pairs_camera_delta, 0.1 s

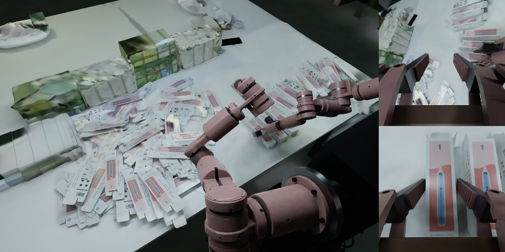R 347 30 1204, -26 20 94, 88 -36 32, 58. L 226 -132 1030, 19 -4 98, 69 72 -10, 50. Camera 962, 0 -64 -77

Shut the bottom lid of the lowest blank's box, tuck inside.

R: position x=+0 y=-7 z=-9 grip=+1 | L: position x=+0 y=+0 z=+0 grip=+1
